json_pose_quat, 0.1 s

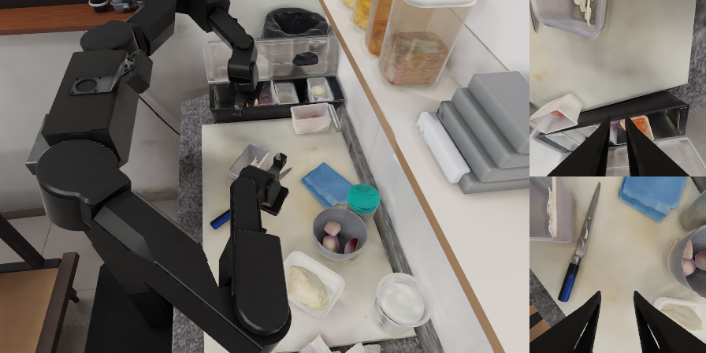R 343 -78 156, 21 31 -93, 83 -56 0, 41. L 322 301 164, 9 16 -98, -93 37 -2, 19. Camera 266 -625 922, 7 64 -77, 99 -12 0
{"right": {"position": [0.343, -0.078, 0.156], "rotation": [0.089, -0.869, -0.458, -0.166], "gripper": 0.041}, "left": {"position": [0.322, 0.301, 0.164], "rotation": [0.083, -0.561, 0.822, 0.043], "gripper": 0.019}}

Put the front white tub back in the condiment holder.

{"right": {"position": [0.345, -0.103, 0.157], "rotation": [0.092, -0.871, -0.453, -0.169], "gripper": 0.046}, "left": {"position": [0.314, 0.276, 0.159], "rotation": [0.076, -0.541, 0.837, 0.043], "gripper": 0.020}}
